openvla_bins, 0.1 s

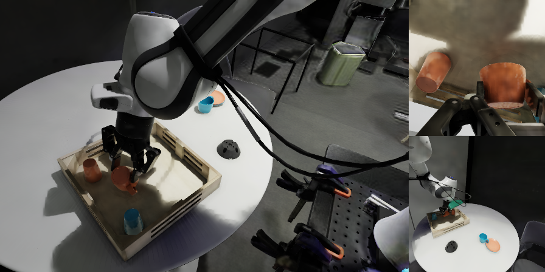R -184 84 576, -29 85 45, 88 42 -22, 49. Camera 542, 10 -73 -68

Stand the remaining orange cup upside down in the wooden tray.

125 131 127 114 126 133 29
